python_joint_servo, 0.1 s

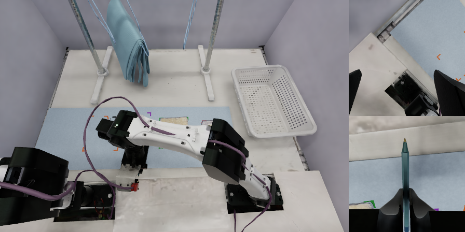R joints 71 132 114 -77 -19 -106, 121 116 62, -34 3 -94, 7 100 1, 7. L joints 94 68 96 -90 32 36, 59 499 330, 49 44 -75, 74 -67 9, 90. Camera -10 7 692, 44 -3 -90, -1 -100 3
right.servo_j([1.237, 2.304, 1.985, -1.338, -0.333, -1.854])
right.gripper.move(0.007)
left.servo_j([1.645, 1.178, 1.676, -1.576, 0.555, 0.628])
left.gripper.move(0.090)

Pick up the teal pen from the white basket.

right.servo_j([1.270, 2.339, 2.000, -1.343, -0.341, -1.927])
right.gripper.move(0.000)
left.servo_j([1.643, 1.182, 1.692, -1.604, 0.563, 0.621])
left.gripper.move(0.091)
